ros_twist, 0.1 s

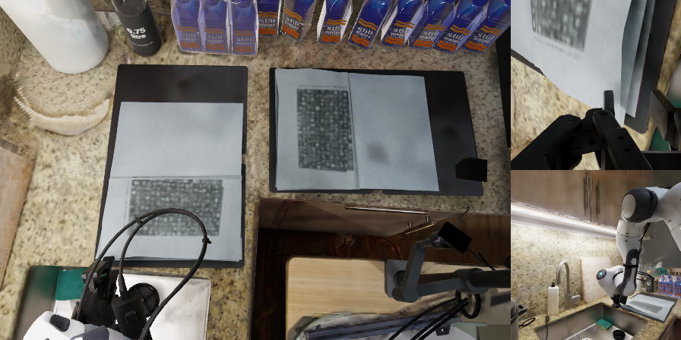R 332 491 39, 71 7 -70, -70 -8 -72, 30. Camera 302 212 850, 28 -2 -96, 0 -100 2

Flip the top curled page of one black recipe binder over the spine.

twist: {linear: {x: 0.050, y: 0.000, z: 0.002}, angular: {x: 0.00, y: 0.00, z: 0.00}}
gripper: {position: 0.030}
